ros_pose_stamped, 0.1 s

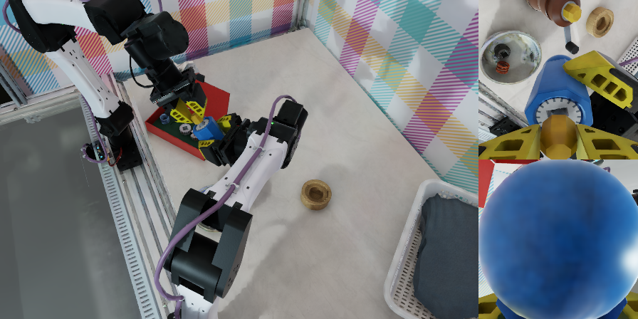R 193 56 230, -51 79 -34, -83 -56 -6, 50. L 173 83 278, 35 -45 -82, 82 -28 50, 22. Camera 46 -413 865, 23 50 -83, 91 -42 0
right_pose: {position: {x: 0.1929, y: 0.0563, z: 0.2302}, orientation: {x: -0.730, y: 0.369, z: 0.497, w: 0.291}}
right_gripper: {position: 0.0500}
left_pose: {position: {x: 0.1728, y: 0.0834, z: 0.2782}, orientation: {x: 0.798, y: 0.523, z: 0.025, w: 0.298}}
left_gripper: {position: 0.0219}

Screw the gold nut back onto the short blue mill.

right_gripper: {position: 0.0384}
left_pose: {position: {x: 0.1731, y: 0.0814, z: 0.2743}, orientation: {x: 0.800, y: 0.523, z: 0.026, w: 0.294}}
left_gripper: {position: 0.0155}
